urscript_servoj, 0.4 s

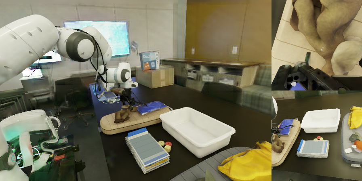R joints 24 57 19 -77 -21 129 29, 571 445 118, -2 -3 -100, -32 95 -2, 87. Camera 299 -452 546, 34 89 -29, 92 -38 -7
servoj([0.4189, 0.9910, 0.3273, -1.3475, -0.3709, 2.2561, 0.5148])
rq_move(2)

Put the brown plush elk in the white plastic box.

servoj([0.4244, 1.0348, 0.3198, -1.3258, -0.3760, 2.3100, 0.5307])
